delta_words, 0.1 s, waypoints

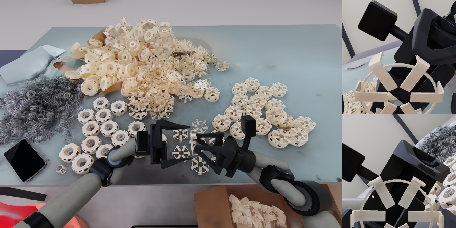R 70 370 163, -94 -15 31, 15 62 77, 62. L 40 374 167, 98 -20 -3, 4 32 -95, 77. Camera 538, 0 82 57, 100 0 0

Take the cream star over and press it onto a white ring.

R right 0 tipaway 0 close 6 L right 7 up 3 near 1 tipaway 1 open 1
